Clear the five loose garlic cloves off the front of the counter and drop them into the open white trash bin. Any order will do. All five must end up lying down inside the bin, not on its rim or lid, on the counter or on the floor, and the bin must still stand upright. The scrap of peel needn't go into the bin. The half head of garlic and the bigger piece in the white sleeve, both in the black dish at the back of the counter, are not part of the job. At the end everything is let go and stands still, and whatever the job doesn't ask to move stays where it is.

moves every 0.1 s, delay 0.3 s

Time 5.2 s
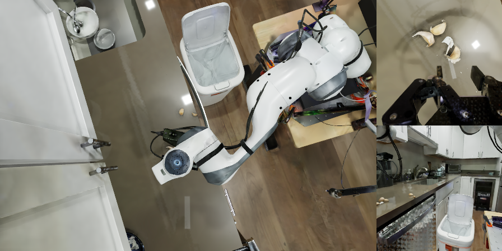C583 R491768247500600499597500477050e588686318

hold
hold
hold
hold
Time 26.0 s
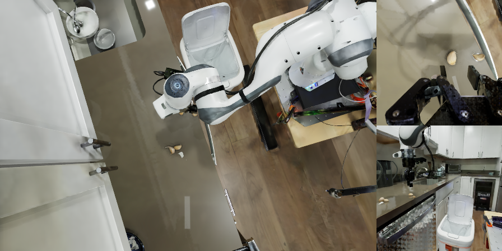C583 R492769301500600500597500474040e600667338

R502511501
R502522502
R502529502
R499531501
R496528500
R495524499
R494520498
R494518498
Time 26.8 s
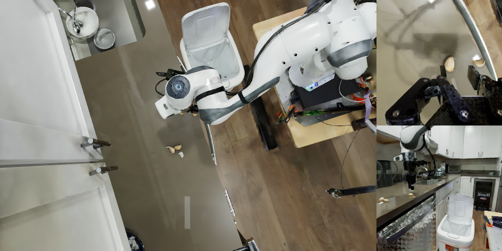C583 R494776302502600501597498474040e600668338

R494516498
R494516498
R494514498
R494513498
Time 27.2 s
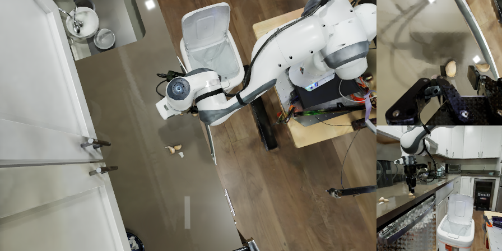C583 R494780303502600501597499474040e598669338

R495512498
R495510498
R495509498
R495508498
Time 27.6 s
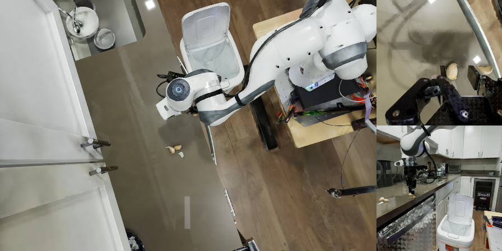C583 R494782303502600501597499474040e598669337

R494508497
R496507498
R497505498
R498503498499500501460
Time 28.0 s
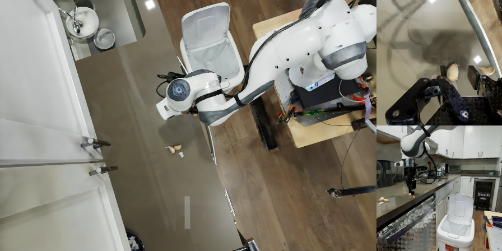C583 R493783303501600501597499474040e597670337

R498501498499500501460
R499501499499500500463
R500501499499500500474
R500501499499500500483
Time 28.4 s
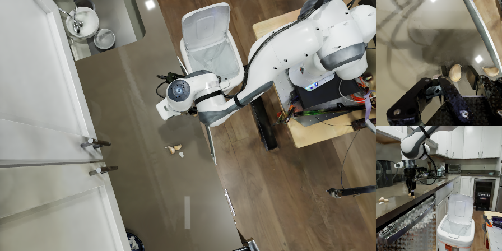C583 R492784302500600501597500474026e597670337

R500501499499500500483
R500501499499500500483
hold
hold
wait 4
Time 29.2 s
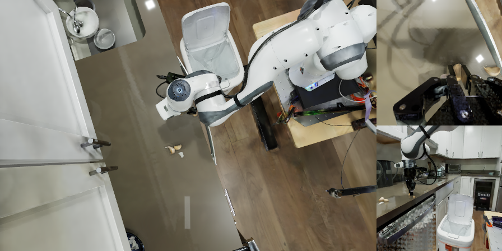C583 R492784302500600500597501474017e597670337

hold
hold
R501488500
R501476500
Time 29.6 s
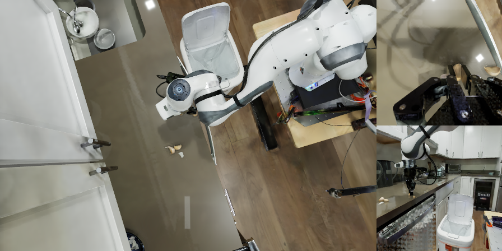C583 R492784302500600500596500474017e597670337

R505459507500503500490
R509443515500506499490
R517446527501509499490
R523454537501511499490
R529467544501513499490
R528479537502511498490
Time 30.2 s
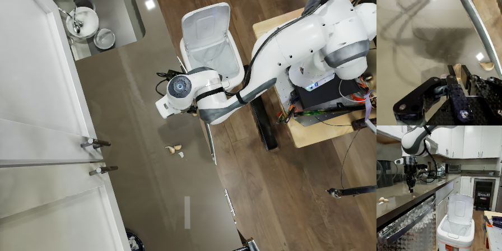C583 R493775304499600499596501472017e601667339

R530486538502511498490
R531488539502511498490
R533489544501512499490
R527489537501510499490
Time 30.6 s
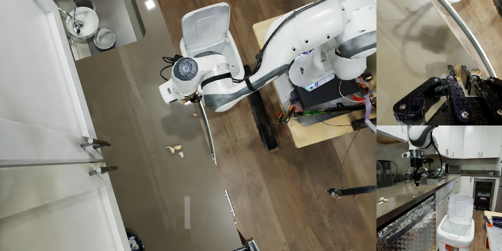C583 R497769313499600499593501464017e607663343

R527489538501511500490
R527491539501511501490
R529493543501512501490
R524493536501510501490
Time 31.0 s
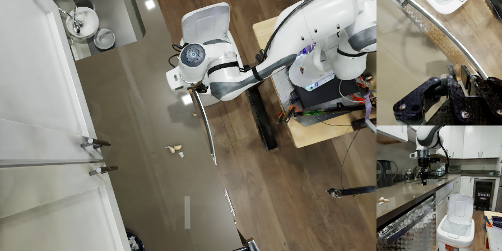C583 R504768324501600499590499457017e614660347

R525495537502511501490
R525498538502511501490
R527501543502512501490
R522500537502510501490
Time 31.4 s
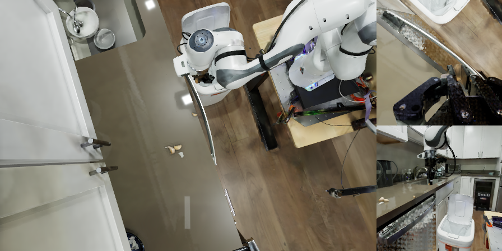C583 R511768335501600498586498449017e621657351

R522504537502510501490
R523507537503510501490
R525512540503511501490
R520509533503510501490
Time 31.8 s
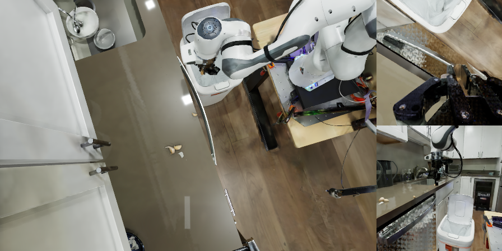C583 R517771344501600498581498441017e625656353

R520513532502510501490
R519516531502510501490
R520521534502511501490
R517516528502510501490
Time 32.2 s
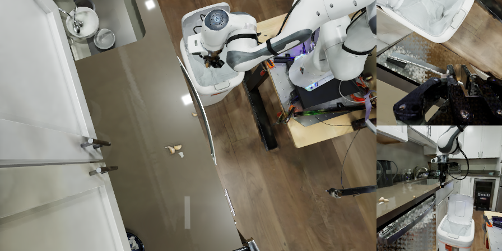C583 R522776353501600498577498436017e628656355

R515520527503510501490
R514524526503510500490
R514530527502511500490
R510525523502509500490
